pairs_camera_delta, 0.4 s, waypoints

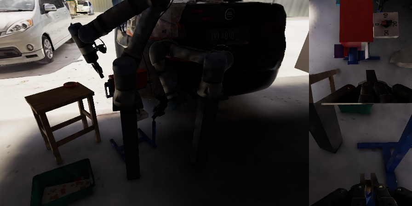R -6 114 1414, -58 81 1, -56 -41 72, 10. L -331 -169 1122, 27 72 65, 56 43 -71, 0. Camera 1096, 0 -87 -49

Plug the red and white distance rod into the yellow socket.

R: position x=+2 y=-139 z=-82 rotation rx=+0.1 ry=-0.1 rz=+0.1 grip=-10 | L: position x=+0 y=+0 z=+0 rotation rx=+0.0 ry=+0.0 rz=-0.1 grip=-1
